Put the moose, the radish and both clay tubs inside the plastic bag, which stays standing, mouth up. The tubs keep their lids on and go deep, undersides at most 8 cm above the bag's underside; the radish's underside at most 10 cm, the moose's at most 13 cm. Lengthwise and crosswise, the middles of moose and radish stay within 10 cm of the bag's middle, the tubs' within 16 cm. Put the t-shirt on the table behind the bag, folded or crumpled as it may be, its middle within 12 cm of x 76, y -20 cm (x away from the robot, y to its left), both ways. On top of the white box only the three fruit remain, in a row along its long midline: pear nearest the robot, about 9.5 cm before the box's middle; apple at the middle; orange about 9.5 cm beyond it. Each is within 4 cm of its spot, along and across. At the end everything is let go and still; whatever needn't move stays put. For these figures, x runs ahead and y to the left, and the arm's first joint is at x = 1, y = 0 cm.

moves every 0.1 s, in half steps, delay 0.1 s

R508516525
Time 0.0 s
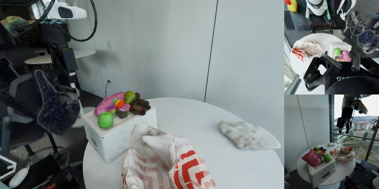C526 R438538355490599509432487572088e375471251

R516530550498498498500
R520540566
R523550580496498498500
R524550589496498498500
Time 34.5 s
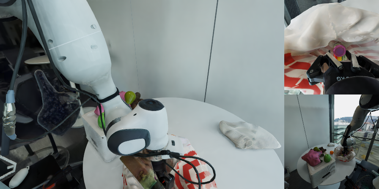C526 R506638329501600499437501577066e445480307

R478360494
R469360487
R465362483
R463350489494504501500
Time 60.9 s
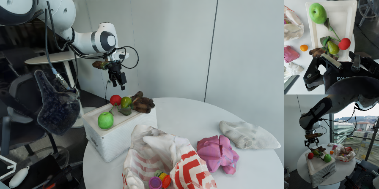C526 R461584437503600498435504576088e424482329

R465502533503500506500
R467502531503502506500
R469502529503502506500
R471502529503502506500
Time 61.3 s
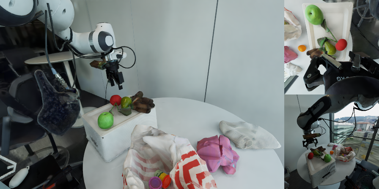C526 R457583439503600498434503575088e423482329

R471502527503500506500
R474502526503500506500
R480502522503500506500
R484502521503502506500
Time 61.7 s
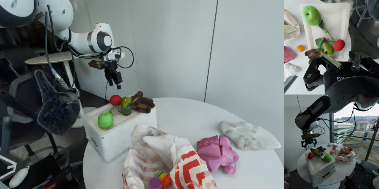C526 R454583441503600499434503575088e422482330

R486502519503502506500
R486502519501502506500
R486502517501500506500
R486502517501500506500
R489502513
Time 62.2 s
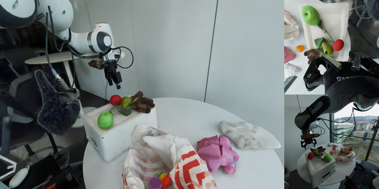C526 R454583442502600499435502576088e422483330

R493502507
hold
hold
R500498496
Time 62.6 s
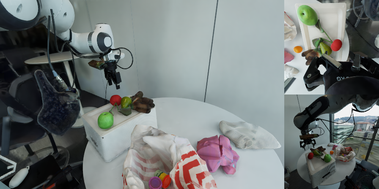C526 R452584444500600500435500576088e422484331

R501498494
R501498494
R501498494
R501498494
